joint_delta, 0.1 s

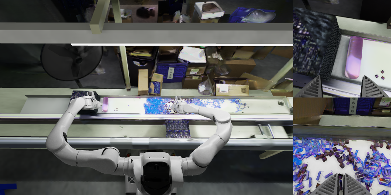R joints 25 -51 -126 -100 126 -12 -39, 645 -225 27, 55 2 -84, 3 -100 0, 8. L joints -67 88 141 -103 -127 50 43, 552 471 186, 46 10 -88, 20 -98 -1, 71. Camera -174 41 1381, 56 0 -83, 0 -100 0

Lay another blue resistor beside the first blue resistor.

R495505500508499501504500 L500500500500500500500501
